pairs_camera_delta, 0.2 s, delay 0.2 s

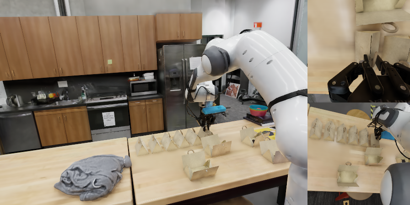R 350 178 1077, 10 97 24, -97 14 -18, 25. Camera 539, -7 -97 -25

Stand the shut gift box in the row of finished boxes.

position x=-2 y=+5 z=+7 rotation rx=+0.0 ry=-0.9 rz=+1.4 grip=-25
